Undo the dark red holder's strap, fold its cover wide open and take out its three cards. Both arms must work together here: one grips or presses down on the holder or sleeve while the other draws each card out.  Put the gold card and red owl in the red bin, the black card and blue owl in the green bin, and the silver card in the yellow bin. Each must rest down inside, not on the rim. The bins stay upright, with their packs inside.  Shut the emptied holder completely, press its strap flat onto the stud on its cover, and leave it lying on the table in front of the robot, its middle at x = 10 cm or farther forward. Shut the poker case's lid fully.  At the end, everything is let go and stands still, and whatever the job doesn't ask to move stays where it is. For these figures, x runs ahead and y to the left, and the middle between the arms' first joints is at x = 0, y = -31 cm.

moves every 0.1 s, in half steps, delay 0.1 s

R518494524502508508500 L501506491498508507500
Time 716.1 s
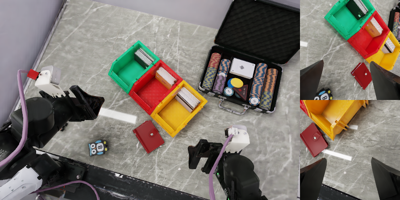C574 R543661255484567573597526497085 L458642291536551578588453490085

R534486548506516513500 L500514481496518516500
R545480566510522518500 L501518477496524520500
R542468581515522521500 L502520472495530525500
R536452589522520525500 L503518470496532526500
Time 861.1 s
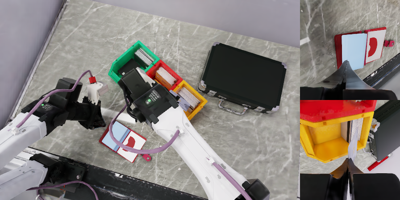C574 R522658291529586541557450565001 L462680277561579509573449453000

R527558498495514489499
R521560500498508492499
R516560505500504494499
R516568505498504492499
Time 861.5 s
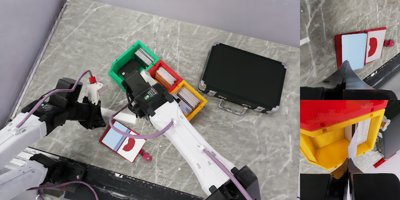C574 R524666291534587537561450562001 L462680277561579509573449453000

R515550508498504492499
R512542511500504494499
R515544508498502492499
R520546502497502490499
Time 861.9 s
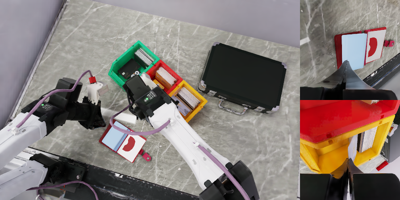C574 R523672291534587537561450561001 L462680277561579509573449453000

R520544502495502491499
R518542503495502491499
R518538503495502491499
R520540502495502491499
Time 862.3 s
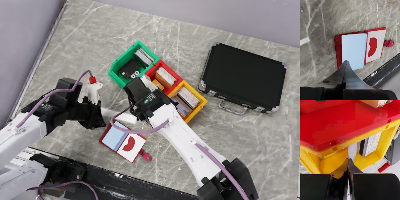C574 R523675291534586537561450561001 L462680277561579509573450453000

R519540500495502491499
R519534500495502491499
R520528502495502491499
R519524500495502491499
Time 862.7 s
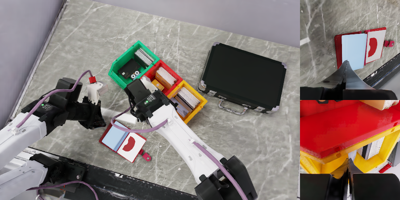C574 R524678291534586538561450561001 L462680278561579509572450453000

R519522500495502491499
R519522500495502491499
R519520500495502491499
R517518501495502491499
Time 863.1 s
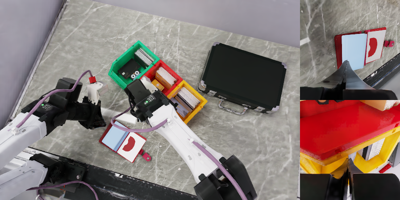C574 R524679291534586537561449561001 L462680278561579509572450453000

R516510499496502493499
R510502499
R506496498
R503496497
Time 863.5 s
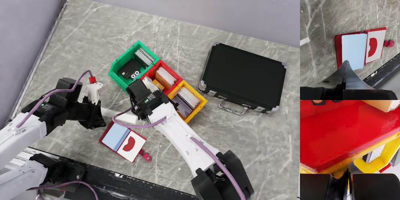C574 R526681292537586536560448561001 L462680278561579509572450453000

R501498498
R501498498
hold
hold
hold
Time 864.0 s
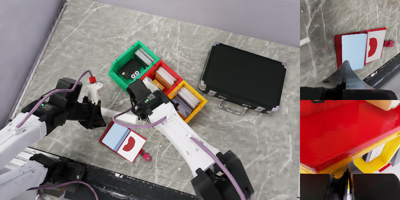C574 R526681291537586535560449561001 L462680278561579509572450453000

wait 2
R497498503
R497498503
R499498502
R497498503
R497498503
R497498503
R499498502
R499496502
R499496502
R497496503501500502519
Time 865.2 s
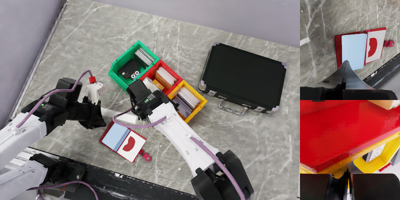C574 R526681291538586535560449561001 L462680278561579509572449453000

R499498502501500502519
R498498501501500502517
R497504497
R497506497
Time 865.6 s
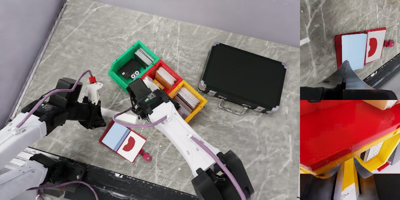C574 R526680292538585536560448561018 L462680278561579509572449453000

R497506497
R497504497
R497506497
R497504497
R497476497
R497444497
R497416497
R498416499
R496402495502496501500
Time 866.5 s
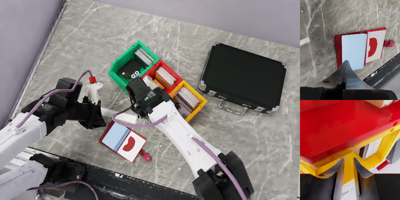C574 R526677292538586535560449562019 L462680278561579509572449453000

R500394485500492500500
R497384484502490499500
R485402473505476503500
R474426458506464505500
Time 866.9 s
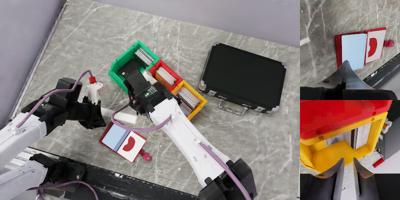C574 R525667292536586536559449562019 L462680278561579509572449453000

R461458443503452503500
R451484444504446505500
R448500453504444507495
R448504460507444508495
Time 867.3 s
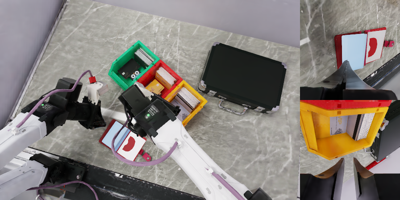C574 R521662283527586543545450574019 L462680278561579509572449453000

R445500465510444512494
R439496466510444514500
R437494465510444514500
R437496465510444514500
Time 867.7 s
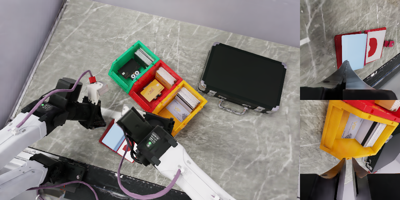C574 R516665276513587548526450583013 L462680278561579509572449453000

R438498463510444514500
R440500460510444514500
R438498463516444512500
R436498461522446510500
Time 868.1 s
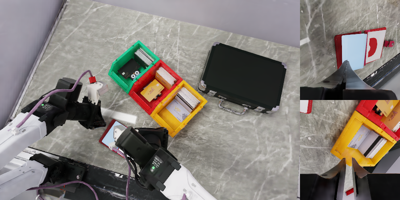C574 R509668268497586551505449586013 L462680278561579509572449453000

R436498461524446511495
R436496461526448511495
R437494465527448513500 L496498493489508504516
R435490466529448514500 L491496484477514507516
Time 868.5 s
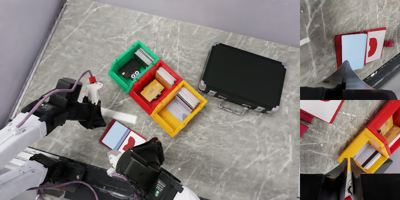C574 R503671261482582554484443581007 L462680278561579509572449453001

R433490464529448514500 L489496476468522510530
R432490462529448514500 L483502464460526512518
R429488461527448515500 L476512451456528514528
R431488460527448515500 L475516445454530514517
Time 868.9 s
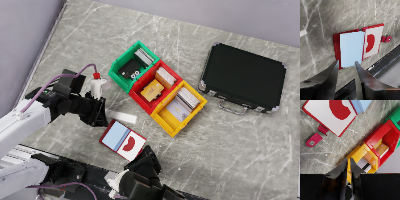C574 R496674254467576556466435568007 L462678278558581496571447454033

R433496460528450516492 L476530451464524511513
R433502458528450516492 L481540460473518506500
R445496471521462514500 L486532467482510503500
R454504485517474514500 L489520472488508502500
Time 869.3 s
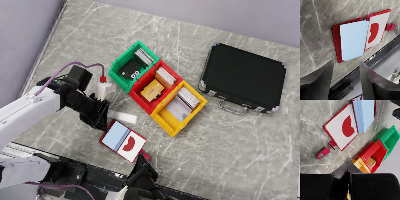C574 R490677247452570553452428551000 L460681275552583479570444455049

R463514497510486514500 L490514476490506501500
R474530496507490510500 L490512476492504500500
R479524494504492507500 L490512476490504501500
R477514494505492509500 L490512476490504501500
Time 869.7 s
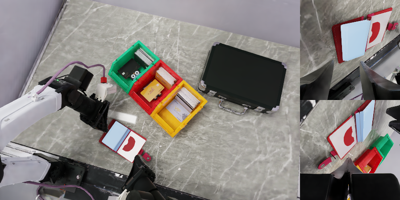C574 R488682246447567553450426545000 L460682274552582478569444455049

R477506494504494511500 L491512478490504501500
R482512495503494510500 L492510480492502500500
R486516494502496506500 L494504487494500500500
R486514494502496506500 L496500493
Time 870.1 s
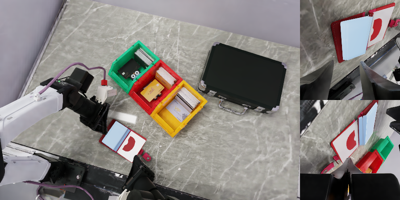C574 R487684246445565553451424543000 L459684272552582475569443455049

R486512494502496506500
R488512493502496506500
R488508493502496506500
R488504493502496506500
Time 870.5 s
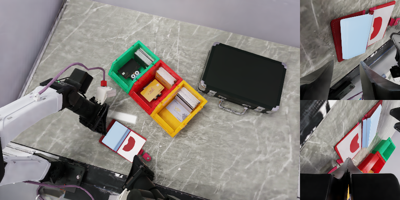C574 R486687246445565553451424543000 L459684272552581474568442456049

R488498495502496506500
R489498493
R491500492
R491500492
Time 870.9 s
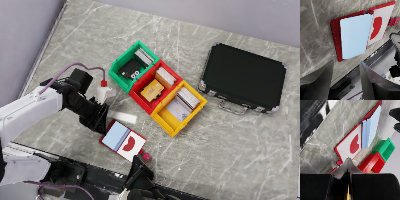C574 R486687246444564553452423543000 L459684272552581474568442456049

R492500494
R495500497
hold
hold
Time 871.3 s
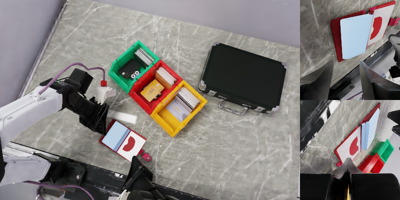C574 R485687246443563552453422542000 L459684272552581474569442456049

hold
hold
R498512499 L504510499
R495522497 L507520496
R495528497 L506526494
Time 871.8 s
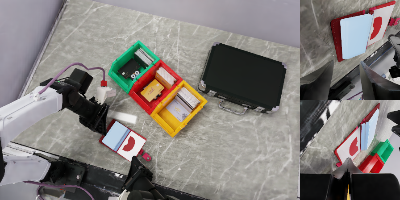C574 R485688245443563552452423542000 L459684272552581474569442456049

R496526499 L506530494
R497514503 L508526498
R495510504 L509522501
R499512502 L509516501
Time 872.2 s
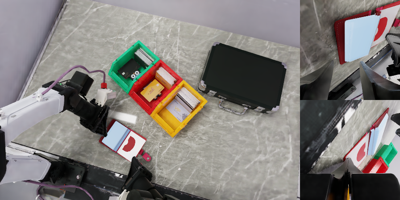C574 R484692245443564551451423541000 L459687271552581474569442457049

R502518501 L508512500
R506518500 L515510493
R510516499 L523508487
R511518496496500493500 L521506487
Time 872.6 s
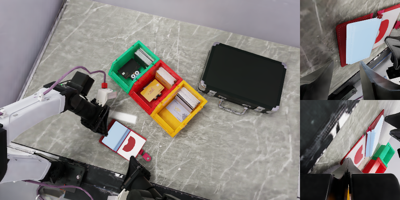C574 R482692246440560553454420540000 L460688271552581475569442456049

R513518496496500493500 L521506487
R513518496495500491500 L520504492
R514516498496502493500 L522502489
R514516498496502493500 L524500490
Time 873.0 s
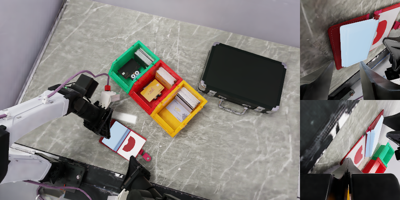C574 R482692246440560553455420540000 L462689269552581473569442457049

R514516498496502493500 L525500492
R514516498496502493500 L523500493
R514516498496502493500 L523500493
R511516496496502493500 L521500494
